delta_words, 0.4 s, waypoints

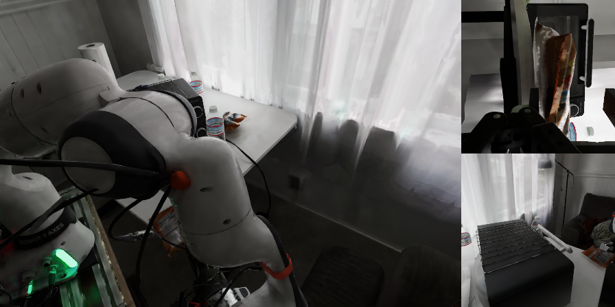R -161 603 409, -51 -12 85, 8 -99 -10, 60. Camera 627, -4 62 78, 100 7 0

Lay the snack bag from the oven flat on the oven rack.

R left 12 down 2 away 29 tipaway 1 cw 2 open 1
